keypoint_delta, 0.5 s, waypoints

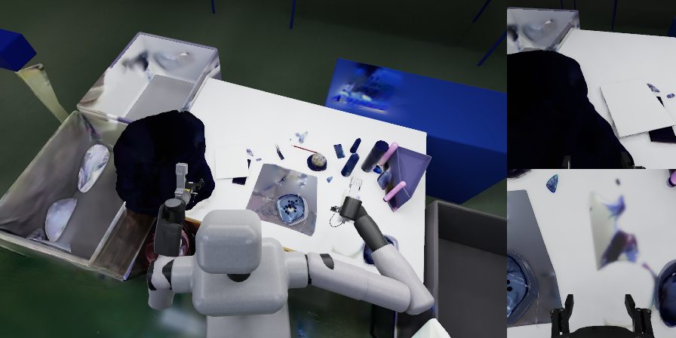R 400 1177 443, 18 95 26, 90 -5 -44, 69. L -284 1161 601, 7 60 80, 100 0 -9, 70. Camera 1335, 0 87 50, 100 0 0

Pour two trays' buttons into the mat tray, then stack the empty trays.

R490498505498498506506497503
